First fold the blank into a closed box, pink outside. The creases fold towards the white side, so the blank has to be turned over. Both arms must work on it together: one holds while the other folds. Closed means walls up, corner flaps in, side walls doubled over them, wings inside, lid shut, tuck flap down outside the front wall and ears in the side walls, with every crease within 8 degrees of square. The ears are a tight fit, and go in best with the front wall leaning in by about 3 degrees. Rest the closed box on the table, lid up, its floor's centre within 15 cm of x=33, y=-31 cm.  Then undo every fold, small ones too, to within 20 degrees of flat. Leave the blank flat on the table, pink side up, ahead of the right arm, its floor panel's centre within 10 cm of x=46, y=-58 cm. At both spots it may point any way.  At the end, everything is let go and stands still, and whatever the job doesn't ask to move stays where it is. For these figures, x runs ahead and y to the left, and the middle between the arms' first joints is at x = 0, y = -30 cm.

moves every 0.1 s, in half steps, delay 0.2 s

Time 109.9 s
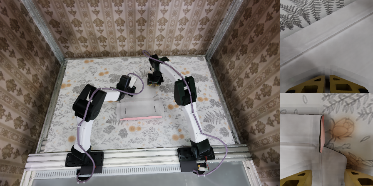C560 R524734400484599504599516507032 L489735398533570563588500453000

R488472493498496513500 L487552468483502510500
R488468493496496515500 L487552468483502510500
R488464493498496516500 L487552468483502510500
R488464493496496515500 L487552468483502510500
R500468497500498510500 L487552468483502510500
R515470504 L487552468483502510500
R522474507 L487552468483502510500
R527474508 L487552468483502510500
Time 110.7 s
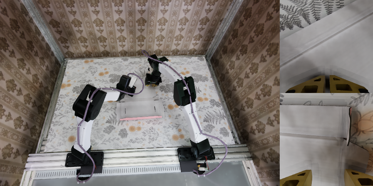C560 R519733399477597501597523508032 L489735398533570563588500453000

R527476508 L487552468483502510500
R525476507 L487552468483502510500
R521476506 L487552468483502510500
R518476506 L487552468483502510500
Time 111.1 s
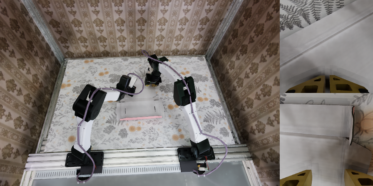C560 R519733398476597500597524508032 L489735398533570563588500453000

R514474505 L487552468483502510500
R508478503 L487552468483502510500
R504488501 L487552468483502510500
L487552468483502510500
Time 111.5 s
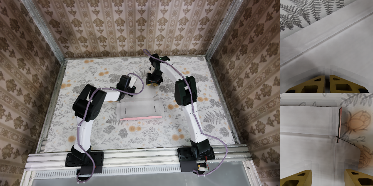C560 R521730399476597502597524508032 L489735398533570563588500453000

R502508497 L487552468483502510500
R501508498 L487552468483502510500
R500506500 L487552468483502510500
R500506500 L487552468483502510500
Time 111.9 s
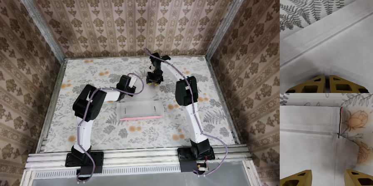C560 R521729399476597502597524508032 L489735398533570563588500453000

R499504502 L487552468483502510500
R499504502 L487552468483502510500
R499504502 L487552468483502510500
R499504502 L487552468483502510500
R499504502 L487552468483502510500
R499504502 L487552468483502510500
R499504502 L487552468483502510500
R499504502 L487552468483502510500
R499504502 L487552468483502510500
R499504502 L487552468483502510500
R515506504498500496500 L487552468483502510500
R526510505498500493500 L487552468483502510500
R536512505497500490500 L487552468483502510500
R540518503496500489500 L487552468483502510500
R532518501494500491500 L487552468483502510500
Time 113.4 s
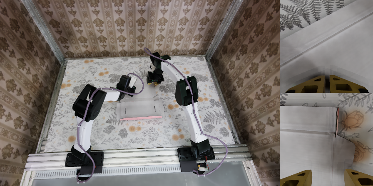C560 R523729400478597503597522509032 L489735398533570563588500453000

R518518499495500494500 L487552468483502510500
R508518499 L487552468483502510500
R506520495 L487552468483502510500
R505526496 L487552468483502510500
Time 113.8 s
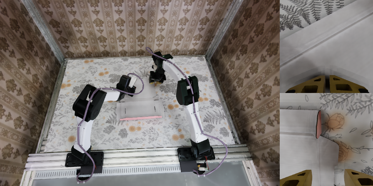C560 R526728400481598503598519508032 L489735398533570563588500453000

R505530496 L487552468483502510500
R505534496 L487552468483502510500
R504532498 L487552468483502510500
R504536498 L487552468483502510500
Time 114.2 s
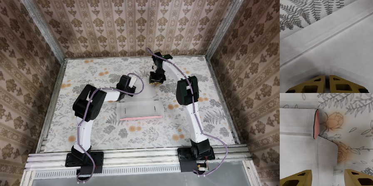C560 R526730400481598502598519508032 L489735398533570563588500453000

R504540498 L487552468483502510500
R504538498 L487552468483502510500
R503532500 L487552468483502510500
R503528502 L487552468483502510500
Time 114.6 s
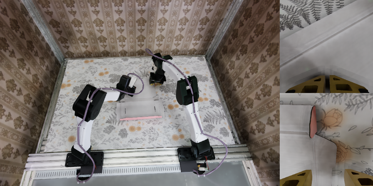C560 R527731399482598500598518508032 L489735398533570563588500453000

R503526502 L487552468483502510500
R502524501 L487552468483502510500
R502526501 L487552468483502510500
R503522500 L488552466483502510500
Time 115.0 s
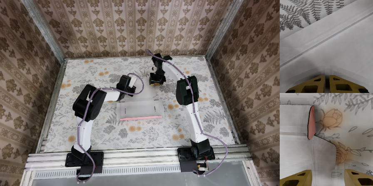C560 R527732399482598500598518508032 L489735398533570563588500453000

R503516500 L487552468483502510500
R502506501 L487552468483502510500
R502504501 L487552468483502510500
R494504501 L487552468483502510500
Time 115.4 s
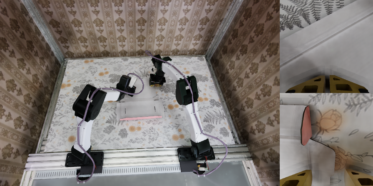C560 R527734399482598500598518508032 L489735398533570563588500453000

R486504502 L487552468483502510500
R482504501 L487552468483502510500
R476502502 L487552468483502510500
R476502502 L487552468483502510500
R473502499 L487552468483502510500
R468504496 L487552468483502510500
R466504495 L487552468483502510500
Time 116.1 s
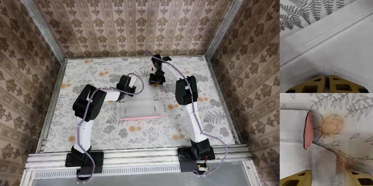C560 R526734400482598501598518508032 L489735398533570563588500453000

R470502493 L487552468483502510500
R476502492 L487552468483502510500
R479502494 L487552468483502510500
R479502494 L487552468483502510500
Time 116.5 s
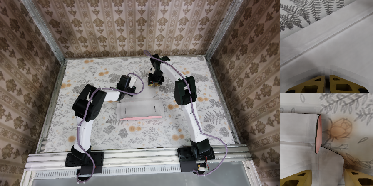C560 R525734401483598502598517509032 L489735398533570563588500453000

R479502494 L487552468483502510500
R482502491 L487552468483502510500
R487502490 L488552466483502510500
R487502490 L487552468483502510500
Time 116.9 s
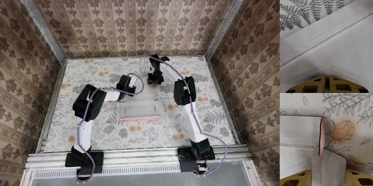C560 R524734401483599502598516508032 L489735398533570563588500453000

R487502490 L487552468483502510500
R489502492 L487552468483502510500
R489496492496498505500 L487552468483502510500
R489492492497498508500 L487552468483502510500
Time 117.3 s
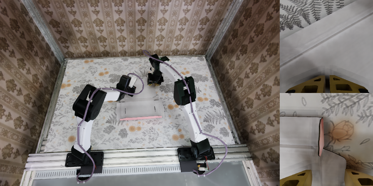C560 R524734401484599503598516507032 L489735398533570563588500453000

R489486492497498510500 L487552468483502510500
R487480490497498510500 L487552468483502510500
R487482490497498510500 L487552468483502510500
R489482492497498510500 L487552468483502510500
R487476490496496512500 L487552468483502510500
R489470492498496513500 L487552468483502510500
R486466492496496515500 L487552468483502510500
R486460492496496515500 L487552468483502510500
R487462490496496515500 L488552466483502510500
R486464492496496515500 L487552468483502510500
R488466493496496515500 L487552468483502510500
R488466493496498515500 L487552468483502510500
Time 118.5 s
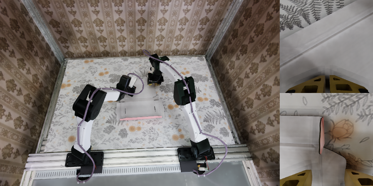C560 R524734401484599502598516506032 L489735398533570563588500453000

R488468493498498516500 L487552468483502510500
R488472493499498514500 L487552468483502510500
R488472493498496513500 L487552468483502510500
R488474493500496510500 L487552468483502510500
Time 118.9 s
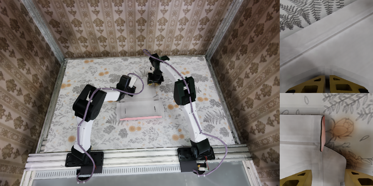C560 R524733401482598501598518506032 L489735398533570563588500453000

R489476494501496508500 L487552468483502510500
R489476494501496506500 L487552468483502510500
R489476494501496506500 L487552468483502510500
R489476494502496504500 L488552466483502510500
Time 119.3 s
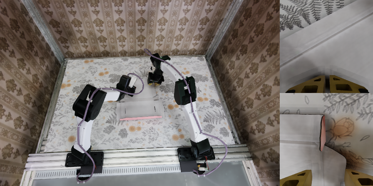C560 R524733401480598500598520506032 L489735398533570563588500453000

R489476494502496504500 L487552468483502510500
R491472496 L487552468483502510500
R491468496 L487552468483502510500
R491468496 L487552468483502510500
R491470496 L487552468483502510500
R492474497 L488552466483502510500
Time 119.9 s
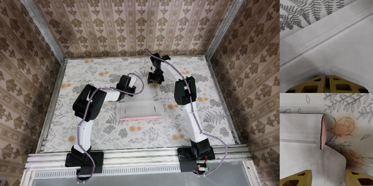C560 R524732400479598500598521506032 L488735398533570563588500453000

R492476497 L487552468483502510500
R492476497 L487552468483502510500
R492476497 L487552468483502510500
R492476497 L487552468483502510500
R492476497 L487552468483502510500
R492476497 L487552468483502510500
R492476497 L487552468483502510500
R498480496507496508500 L488552466483502510500
R505486494510496513500 L487552468483502510500
R510490493514494518500 L487552468483502510500
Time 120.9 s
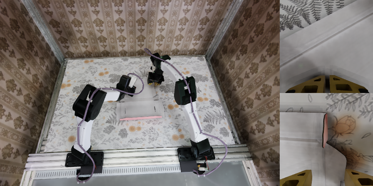C560 R523732400479598500598521506032 L488735398533570563588500453000

R515492506518494519500 L487552468483502510500
R522486534527498521500 L488552466483502510500
R523492542524500521500 L488552466483502510500
R529496545520502523500 L487552468483502510500
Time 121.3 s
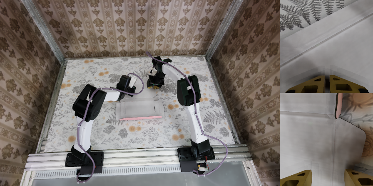C560 R521733393466594495593535509032 L489735398533570563588500453000

R530500543518502523500 L487552468483502510500
R530502543520502513500 L488552466483502510500
R529502542520502503500 L488552466483502510500
R523504542522502494500 L487552468483502510500
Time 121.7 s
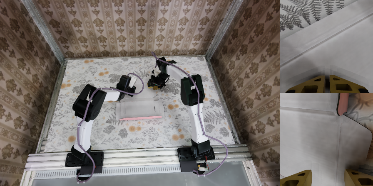C560 R521732393450586494586550507032 L489735398533570563588500453000

R520504540523502490500 L487552468483502510500
R517506533518502489500 L488552466483502510500
R515506529517504488500 L488552466483502510500
R511502528516504479500 L487552468483502510500
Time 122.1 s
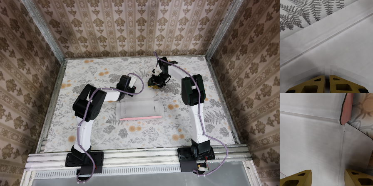C560 R520732395448585497585552509032 L489735398533570563588500453000

R509498527516506472500 L487552468483502510500
R513498530517508460500 L487552468483502510500
R521502536518512453500 L488552466483502510500
R530510533514514448500 L487552468483502510500
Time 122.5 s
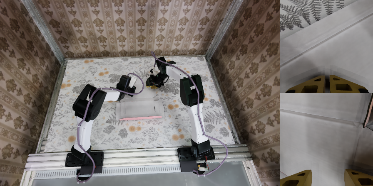C560 R517731394449586497585551513032 L489735398533570563588500453000

R538520529512516444500 L487552468483502510500
R549532525509516452500 L488552466483502510500
R556534522507516460500 L488552466483502510500
R558530526506516469500 L487552468483502510500
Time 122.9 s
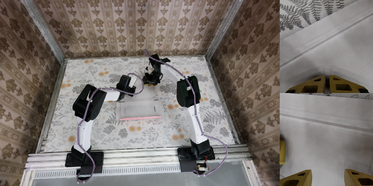C560 R512728396460592502591539516032 L489735398533570563588500453000

R555526529508514473500 L487552468483502510500
R551524531508514476500 L488552466483502510500
R550522533508512476500 L488552466483502510500
R543518530508510479500 L487552468483502510500
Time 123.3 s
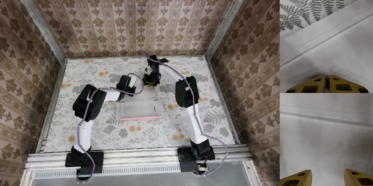C560 R513729395466594502593534514032 L489735398533570563588500453000

R539512525509508482500 L487552468483502510500
R533506520508508486500 L488552466483502510500
R525502514506504489500 L488552466483502510500
R514500508505502494500 L487552468483502510500
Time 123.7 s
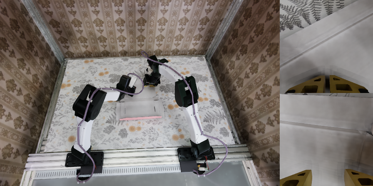C560 R516732397471596504595528512032 L489735398533570563588500453000

R505500504 L487552468483502510500
L487552468483502510500
L488552466483502510500
R498498496 L487552468483502510500
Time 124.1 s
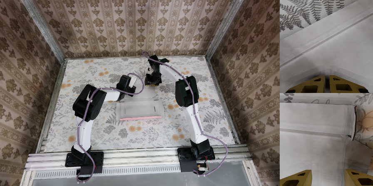C560 R518732398475597506596525511032 L489735398533570563588500453000

R498498496 L487552468483502510500
L488552466483502510500
R496496499 L488552466483502510500
R497494500 L487552468483502510500
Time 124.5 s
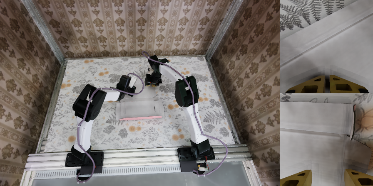C560 R519732398475597505596524510032 L489735398533570563588500453000

R496494502 L487552468483502510500
R496494502 L488552466483502510500
R498494503 L488552466483502510500
R498494503 L487552468483502510500
R498494503 L487552468483502510500
R498494503 L487552468483502510500
R499494502 L488552466483502510500
R499496502 L488552466483502510500
R504490508494502495500 L488552466483502510500
R510486513487504490500 L488552466483502510500
R526492512487504490500 L487552468483502510500
R548524489481504486500 L487552468483502510500
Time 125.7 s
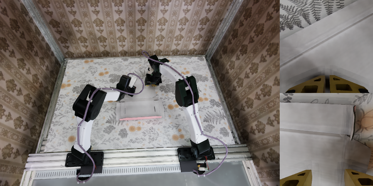C560 R517728401474596508596525511032 L489735398533570563588500453000

R567550468474504481500 L488552466483502510500
R564550475480502483500 L488552466483502510500
R551548479484500485500 L487552468483502510500
R537544478485498486500 L487552468483502510500
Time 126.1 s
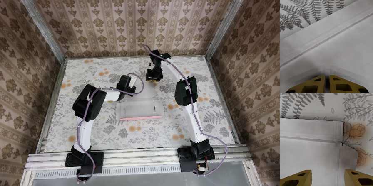C560 R522726403476597507597523508032 L489735398533570563588500453000

R523532482489498492500 L487552468483502510500
R518528483489498492500 L488552466483502510500
R518528483489498492500 L487552468483502510500
R518532483490498493500 L487552468483502510500
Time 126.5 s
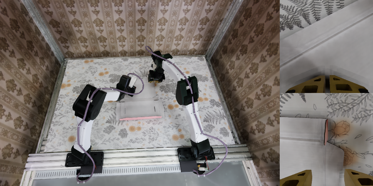C560 R524728402479598505598521508032 L489735398533570563588500453000

R516538485490498493500 L487552468483502510500
R515542486489498494500 L488552466483502510500
R512538491494500495500 L488552466483502510500
R512542494494500495500 L488552466483502510500
R511546496495500496500 L487552468483502510500
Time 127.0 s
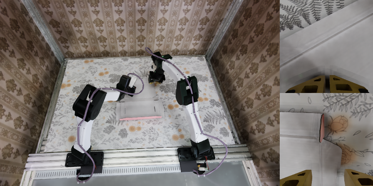C560 R525729401480598503598520508032 L489735398533570563588500453000

R508536499 L487552468483502510500
R507532500 L487552468483502510500
R506524502 L488552466483502510500
R508520503 L488552466483502510500
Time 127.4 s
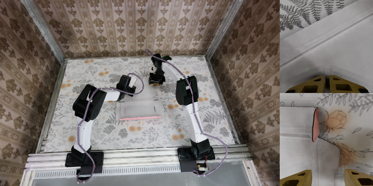C560 R526732399481598501598519508032 L489735398533570563588500453000

R508520503 L487552468483502510500
R507520500 L487552468483502510500
R506518499 L488552466483502510500
R504518498 L488552466483502510500
